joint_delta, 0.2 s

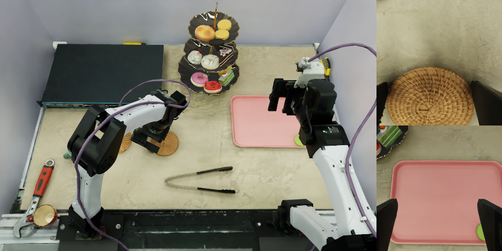R joints 3 57 52 -20 3 1, 331 -297 239, 90 -1 -44, -1 -100 0, 87. L joints -38 116 81 -62 -24 -108, 301 115 17, 16 39 -91, 93 -38 0, 88. Camera -147 16 954, 47 -2 -88, -2 -100 1

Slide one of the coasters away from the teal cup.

R500500500500500500501 L468550585474506525500
